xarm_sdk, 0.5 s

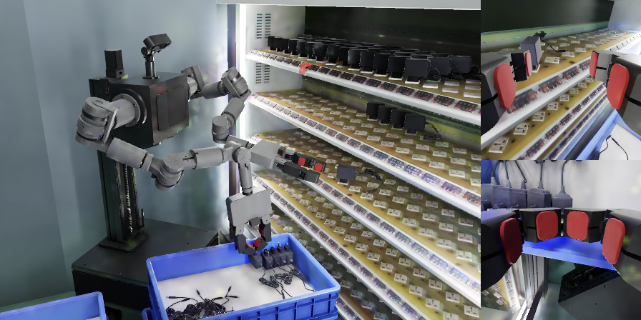R 495 -90 79, 7 11 -99, -68 -72 -13, 1. L 718 51 420, 98 -4 -22, -4 -100 -4, 106. Camera 986 -1615 1076, -32 88 -34, 94 34 0
right.set_servo_cartesian([495.3, -90.0, 79.3, -172.5, 1.3, -43.4])
right.set_gripper_position(12)
left.set_servo_cartesian([717.5, 50.8, 420.0, -170.4, -77.2, -11.9])
left.set_gripper_position(850)

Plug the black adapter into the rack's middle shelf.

right.set_servo_cartesian([495.4, -90.5, 82.8, -172.0, 1.3, -43.2])
right.set_gripper_position(0)
left.set_servo_cartesian([713.8, 43.7, 418.4, -170.6, -76.9, -11.7])
